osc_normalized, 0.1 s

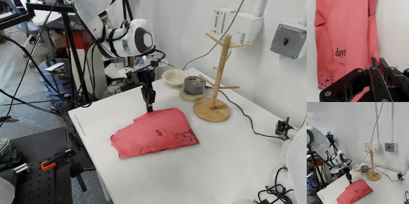R 539 209 61, -6 -41 -91, 5 91 -41, 9. Camera 306 -406 602, 30 74 -61, 93 -38 0

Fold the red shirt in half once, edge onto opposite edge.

[0.001, 0.000, -0.005, 0.003, -0.004, -0.001, 0.99]
